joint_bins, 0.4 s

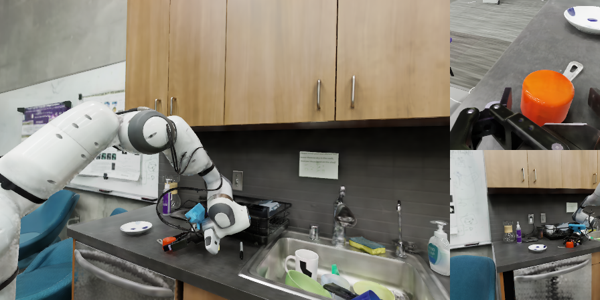R joints -21 43 2 -97 48 89 32, 540 22 142, -25 89 -39, 96 27 0, 85. Camera -162 -544 517, 91 42 0, 42 -91 2

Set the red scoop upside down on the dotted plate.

127 128 129 128 127 128 128 254
